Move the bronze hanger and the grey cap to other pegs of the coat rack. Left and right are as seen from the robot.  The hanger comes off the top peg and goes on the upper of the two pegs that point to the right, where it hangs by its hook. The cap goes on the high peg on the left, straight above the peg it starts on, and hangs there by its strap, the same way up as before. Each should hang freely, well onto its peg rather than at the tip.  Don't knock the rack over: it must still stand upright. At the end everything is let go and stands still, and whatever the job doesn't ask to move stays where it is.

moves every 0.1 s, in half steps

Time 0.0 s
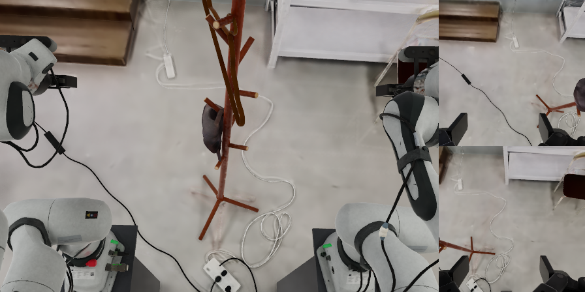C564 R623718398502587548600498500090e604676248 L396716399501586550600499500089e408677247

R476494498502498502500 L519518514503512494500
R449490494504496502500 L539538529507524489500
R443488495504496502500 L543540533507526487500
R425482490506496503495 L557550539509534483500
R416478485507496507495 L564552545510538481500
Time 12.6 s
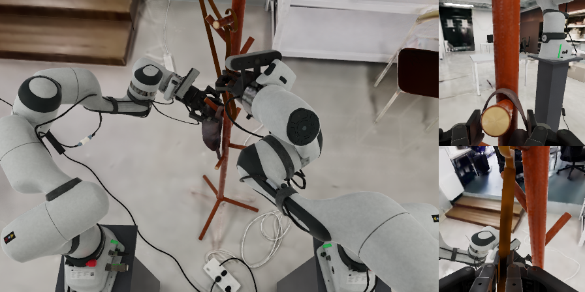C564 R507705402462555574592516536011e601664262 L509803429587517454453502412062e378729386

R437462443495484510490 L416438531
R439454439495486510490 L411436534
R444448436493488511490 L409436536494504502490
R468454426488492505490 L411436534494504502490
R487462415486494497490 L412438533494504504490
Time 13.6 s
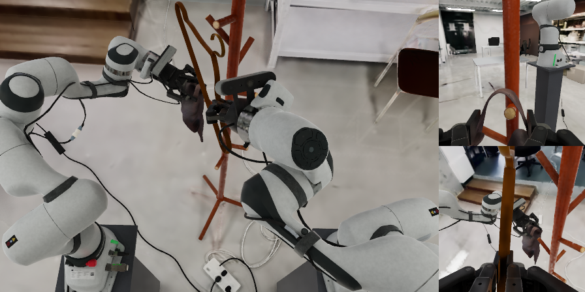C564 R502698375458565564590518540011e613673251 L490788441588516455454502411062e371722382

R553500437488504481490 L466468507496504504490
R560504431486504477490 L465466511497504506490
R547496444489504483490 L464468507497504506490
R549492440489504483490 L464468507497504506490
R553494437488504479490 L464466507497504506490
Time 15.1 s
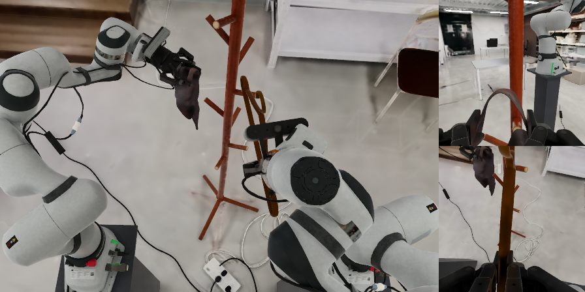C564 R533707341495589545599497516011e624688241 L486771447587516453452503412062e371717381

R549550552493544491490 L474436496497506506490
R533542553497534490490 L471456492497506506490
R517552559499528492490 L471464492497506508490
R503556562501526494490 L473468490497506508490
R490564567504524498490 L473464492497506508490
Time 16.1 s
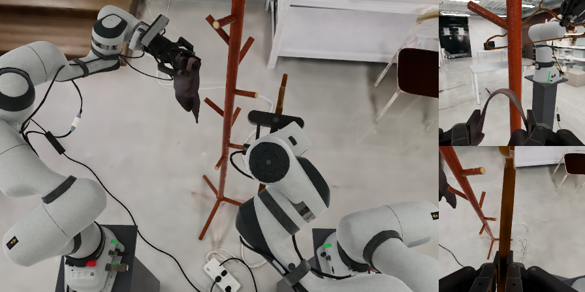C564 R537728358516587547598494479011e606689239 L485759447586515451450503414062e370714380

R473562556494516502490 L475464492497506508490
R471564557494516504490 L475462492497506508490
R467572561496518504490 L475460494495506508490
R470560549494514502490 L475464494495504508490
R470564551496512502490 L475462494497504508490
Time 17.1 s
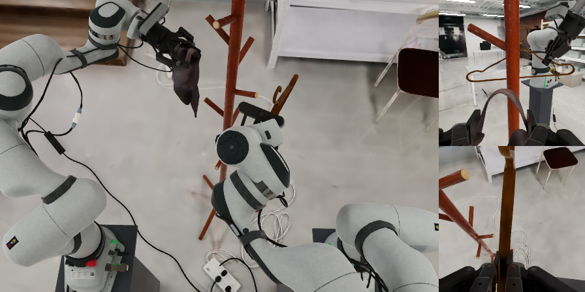C564 R534751377527584547590496457011e584685246 L485748447584515448447503415062e371711380

R456572548498506504490 L475456494497504508490
R453566542499504506490 L475458492497506508490
R451560536499502506490 L475458492497506508490
R454542524497500506490 L475468492497504508490
R453534518497498506490 L477472494497504508490
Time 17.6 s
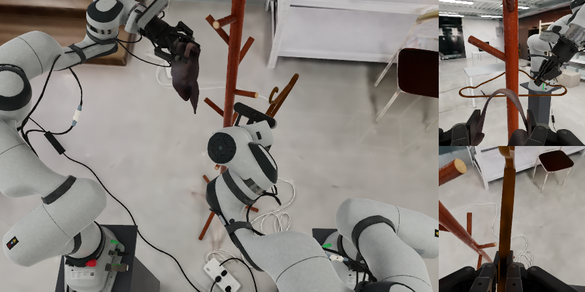C564 R533764386531581550587496451011e572685252 L485742447584515447446503416062e371709380

R453528514497498508490 L479474494497504508490
R453528514495498508490 L479474492497504508490
R457528512495498508490 L479474494495504508490
R457524512495498508490 L479476494495504508490
R457520510495496508490 L479478494495504508490
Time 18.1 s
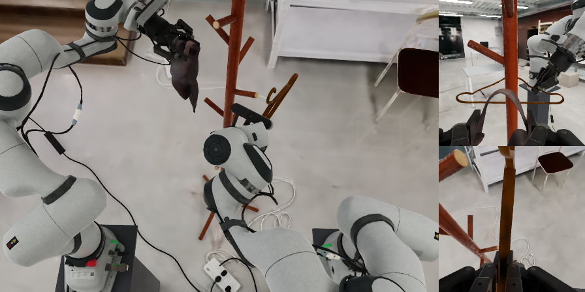C564 R532768389532580551586498449011e567687254 L485740447583515447446503416062e371708379

R456518508493496509490 L481478494497504508490
R456518506493496509490 L481478494497504506490
R456518504493496509490 L481478494497504508490
R458512502493496509490 L481482494497502508490
R460508499493496509490 L484484495495502508490
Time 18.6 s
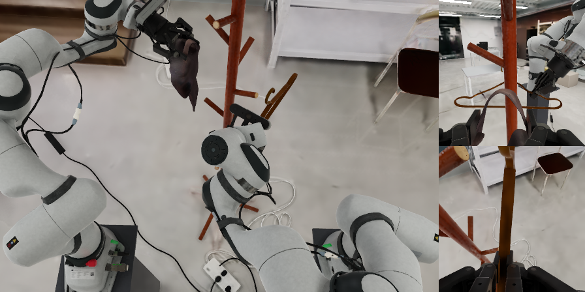C564 R531771391533579552586498448011e564687255 L484738447583516446445503416062e371708379

R460504497493494509490 L483486493495502508490
R459502495493494509490 L483486493495502506490
R459502495493494509490 L483488493497502506490
R461502495491494509490 L484488495497502506490
R465502495491496509490 L488490497
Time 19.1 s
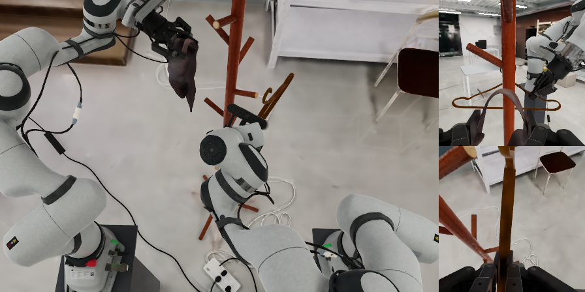C564 R529771391532579552586499449011e564687256 L483737446582516445445501417062e371707379

R478504496493496507490 L492494497
R488502497494498504490 L496500498
hold
L502504498
R504496502 L502504500
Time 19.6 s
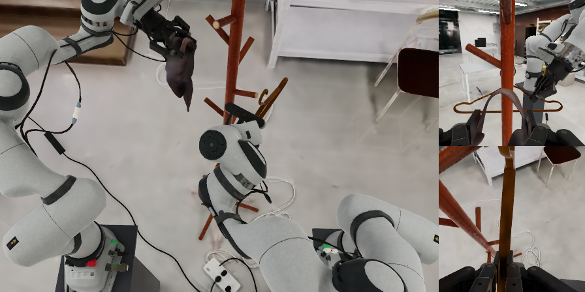C564 R525772390528583549587500450011e564683259 L482736446582518445444499417062e371706379

R506494501 L502504500
R506494501 L502504500
R506494501 L502504498
R506494501
R506494501
R506494501
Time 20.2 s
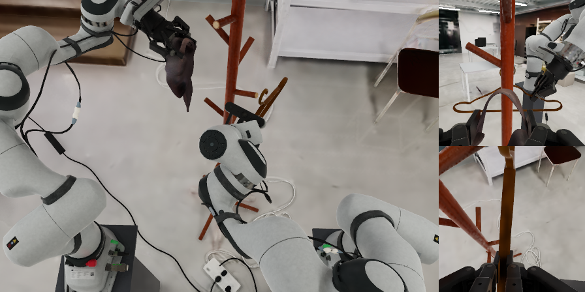C564 R525772390528583549587500450011e564683259 L482736446582518445444499417062e371706379

R506496501
R506496499
R506496499
R506496499
R506496499
R506498499
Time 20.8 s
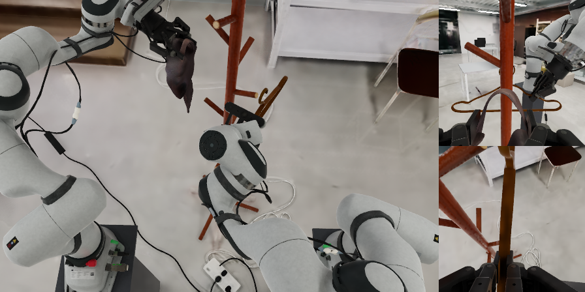C564 R525772391528582550587500451011e564683258 L482737446582517445444499417062e371706379

R504500500
hold
L500496502
L500496502
hold
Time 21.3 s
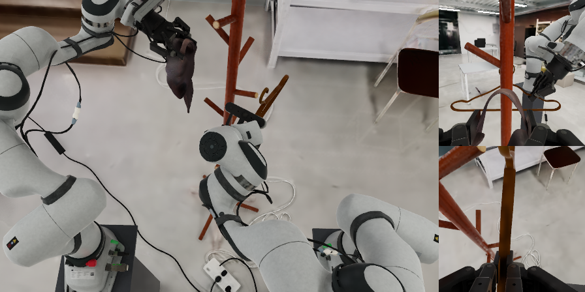C564 R526771391529581550587500451011e564684258 L482737446582517445444499417062e371706379

hold
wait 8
R494506502 L504470502
R488510505500500500490 L504442500
R485514509 L504420500
R481518512500500498490 L502408498
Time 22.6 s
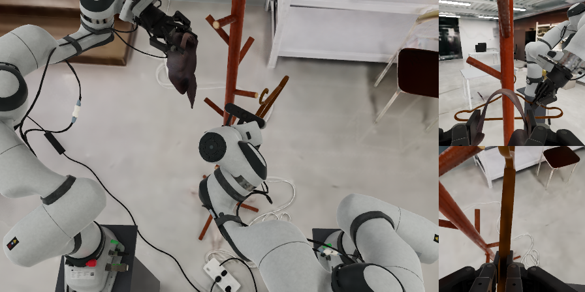C564 R526772390529582550587499451011e564684258 L483728446582514445444503417062e371705378

R477518516 L500404498499500508490
R474518520 L499408494499502510490
R472518522 L499408492499502512490e513462493
R468518523 L499408490497502512490e515464493
R466518523 L499410490497502512490
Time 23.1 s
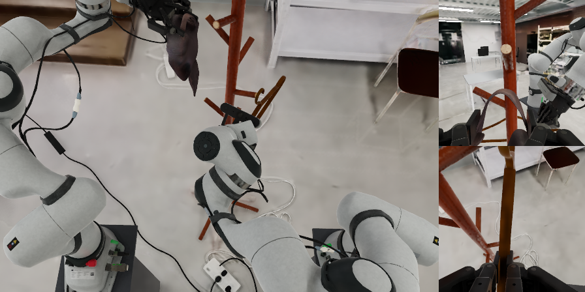C564 R524774392530581550587497451011e561685260 L484711446583513446446504416062e371701377

R464520523 L499414488497504512490
R462520525 L501414488497504512490
R464520525 L505422488497504512490
R460520527 L522436480497502514490
R456522530 L540452473497502514490
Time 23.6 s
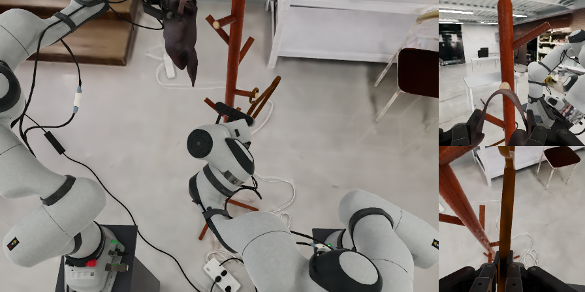C564 R520778395531582549587496451011e556686264 L484694445583513446445504416062e373697376

R452524530 L559474461497504512490
R451524532 L572492454497502512490
R451524534 L578516451497500512490
R451524536 L578532449497500512490e501484492
R455522534506500503490 L574546450497500512490e497488492
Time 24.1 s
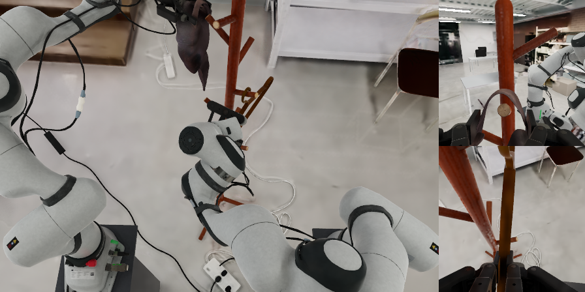C564 R514782398531582548587496451011e551688269 L495692438582514445444503417062e375694375

R457520534506500503490 L568552450499500510490
R464518529506500503490 L560556453499500510490
R470514525508500503490 L552554455501500508490
R474510522508502503490 L543548462503500508490
R476510520508502503490 L533542467502500506490
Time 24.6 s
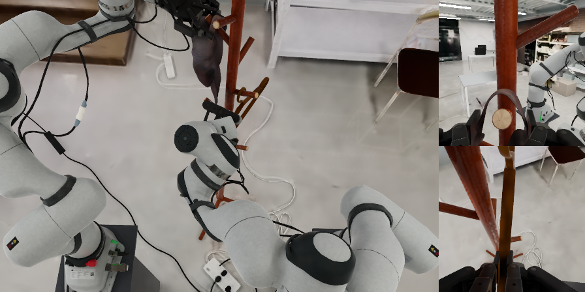C564 R511786399531583547587495451011e548689272 L505698432582515445444500417062e375694375

R478508520508502503490 L524538474502500506490
R478508520508500503490 L518536478502500506490
R480506520508500503490 L514532481
R478506520506500503490 L513534483
R478508520506500503490 L513534485
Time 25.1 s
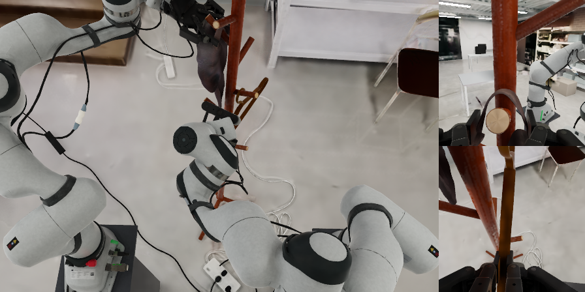C564 R511787400531582548587495451011e547691272 L508701429582515445445500417062e374694375

R476508520506500503490 L511536485
R477508518506502503490 L509534487
R479506518506502503490 L507532489
R481504516506502503490 L505528492
R481504516506502505490 L503524494
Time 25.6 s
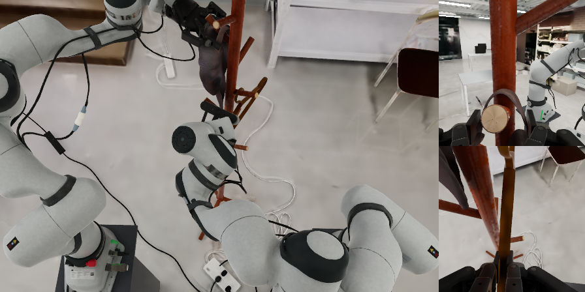C564 R510788401531582548587495451011e546691273 L510703428582515445445500417062e374694375

R481502514506502505490 L501524494
R483502513506502505490 L501522494
R485502513506500503490 L501522494
R489500511 L502516496
R495500506 L500510498
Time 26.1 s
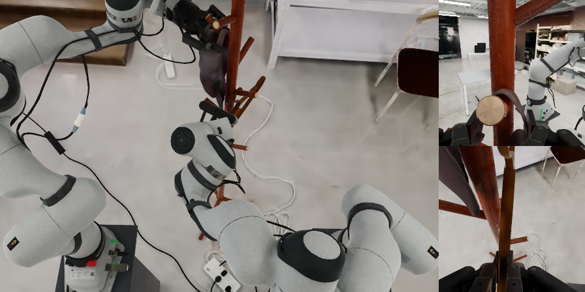C564 R508789402530582549587498451011e545692273 L510705428582516445444499417062e374694375

R496498504 L500506500
hold
hold
hold
hold
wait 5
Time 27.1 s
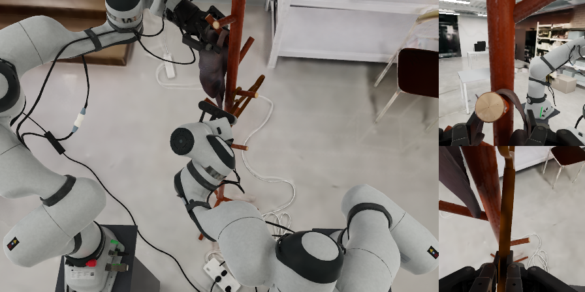C564 R508789403530581550587498451011e545693273 L510706428582517445444500417062e374694375

R502498498498500500534 L500498500500500500525
R502498498498500500534 L500498500500500500525
R502498498498500500534 L500498500500500500525
R502498498498500500521 L500500502500500500518
R502500496498500500507 L500500502500500500506
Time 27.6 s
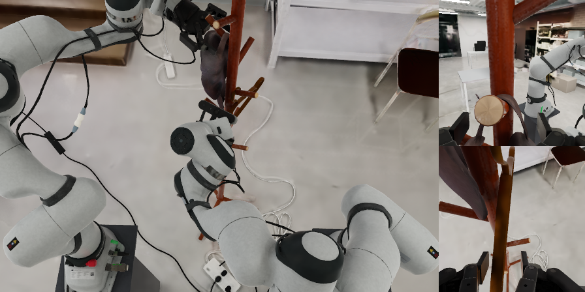C564 R508788403530581551587499451045e545693273 L510706427582517445444500417086e374694375

R502500496
R502502496
R502502496
R502502496
R502502496
R502502496
R502502496
R497488486 L479486516
R492474479 L456470530
R486460471 L437456541
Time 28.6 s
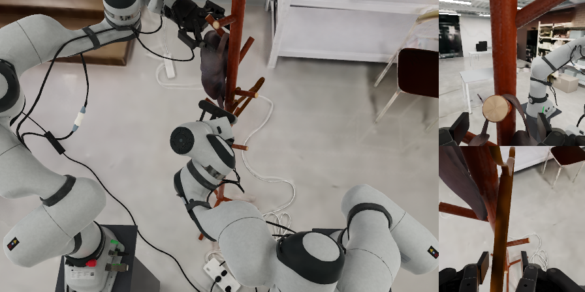C564 R508787402530581550587499451045e546693272 L508704430583517446445501416086e374694374

R486464471 L442462531
R487460465 L438458531
R495458462 L440456529496504504500
R499452460 L435450534496504504500
R501460468 L448460526496504504500
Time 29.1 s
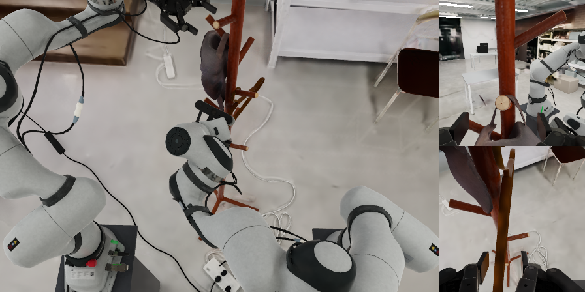C564 R505780397528582549587499451045e549691268 L496696438583516447446502416086e373694374

R515458461 L446460529496504504500
R526456454 L446458531496504504500
R536454449 L447456533496504504500
R534460451 L455462532496504504500e524520522
R534464453 L474476520496504504500e522520520
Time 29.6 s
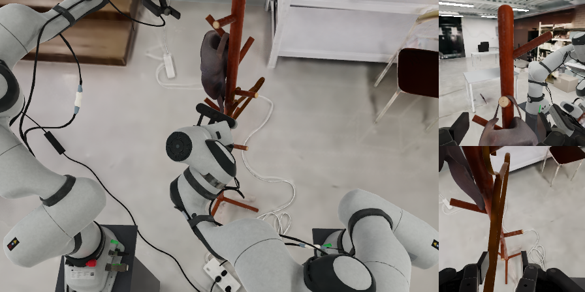C564 R507773389528582549588499452045e556689262 L485689444583518447446502416086e374693374

R531470459 L491488511496504502500
R529472465 L502492500494506499500
R528476472 L504496496494506499500
R524478476 L504496496494506499500
R522480480 L500496496494506499500
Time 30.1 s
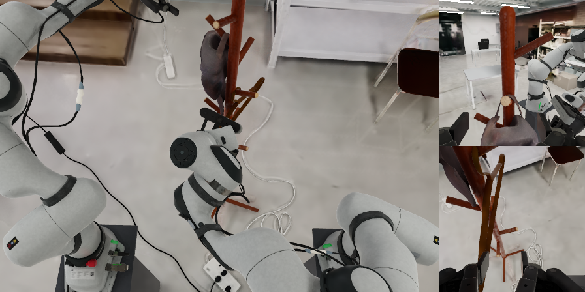C564 R509769384528583549588499452045e561688257 L485688444583520447446501416086e375694375

R520482480504504498500 L500496498494506497500
R521482482504504498500 L500496500496504496500
R521482482504502496500
R519484484504502496500
R517488489506502496500
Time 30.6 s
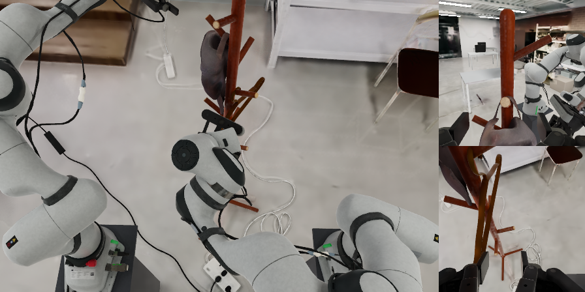C564 R511767381528583549588498452045e564687256 L485688445582517445444499417086e376697377

R513490493506502498500 L500498496
R514492497506504498500 L500498496
R514490499506504498500
R512490501506504498500
R510492499
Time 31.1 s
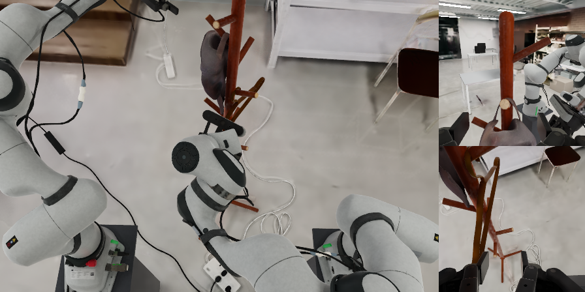C564 R512766381529582550587498451045e565687255 L485687444582516445444500417086e376697377

R506496498 L500504498
R504498498 L500504498
hold
hold
hold
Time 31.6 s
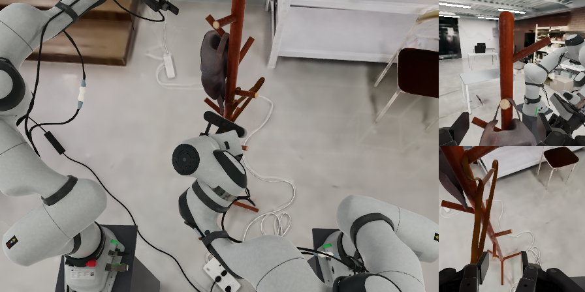C564 R513766380530581551587499451045e566687254 L485687444582516445444500417086e376697377

L500504498
L498504500
L498504500
L500504498
hold
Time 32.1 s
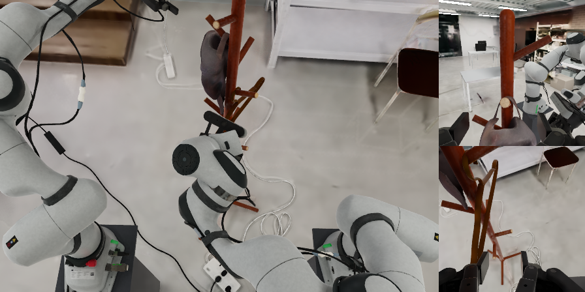C564 R513766381530581550587499451045e566687254 L485688445582518445444500417086e376696377

hold
hold
hold
hold
hold
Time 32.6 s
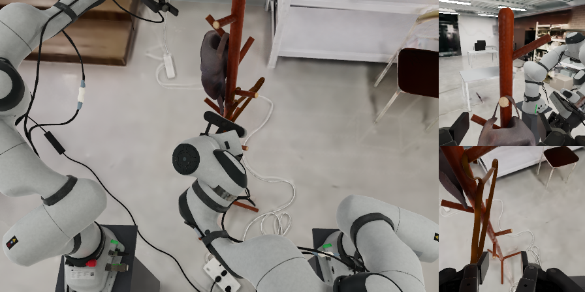C564 R513766380530581550587499451045e566687255 L485688444581518445444499417086e376696377

hold
L500496502
L500496502
L500496502
L502496502
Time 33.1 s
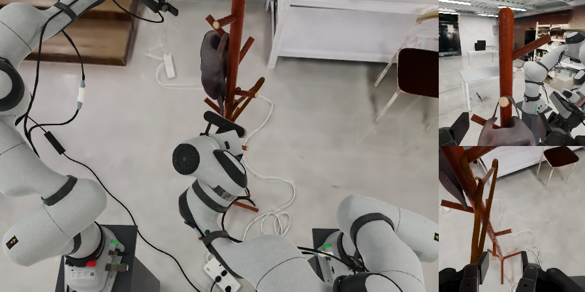C564 R513766380530581550587499451045e566687255 L485688444581518445444499417086e376696377

L502496502
L502496502
L502496502
hold
hold
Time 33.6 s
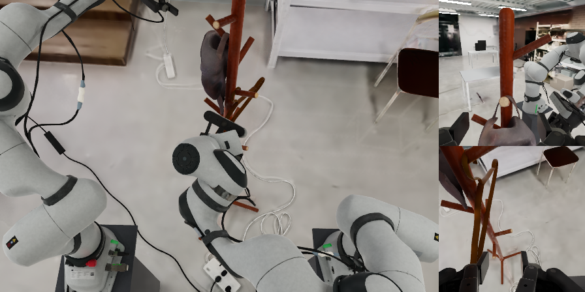C564 R513766381530581550587499450045e566687255 L485688444582518445444499417086e376696377

done
